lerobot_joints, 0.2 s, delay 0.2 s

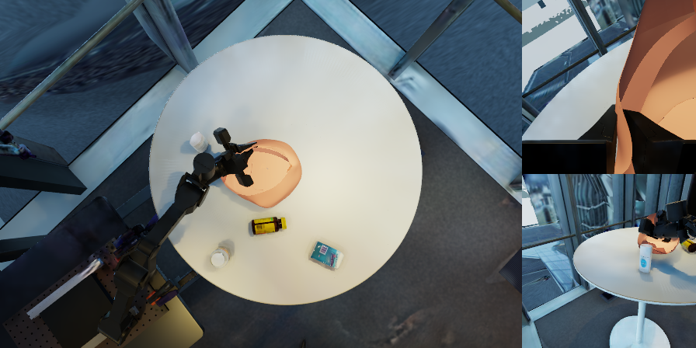R joints 14 140 108 16 23 34, 678 102 118, 96 -16 -24, -26 -85 -45, 3. Camera 554 -73 1185, 7 9 -99, 72 -70 -1
{"j1.pos": 14.1, "j2.pos": 140.1, "j3.pos": 108.5, "j4.pos": 16.4, "j5.pos": 22.7, "j6.pos": 33.8, "grip.pos": 4}

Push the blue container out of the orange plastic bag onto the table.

{"j1.pos": 14.0, "j2.pos": 140.7, "j3.pos": 107.3, "j4.pos": 18.6, "j5.pos": 22.4, "j6.pos": 33.4, "grip.pos": 0}
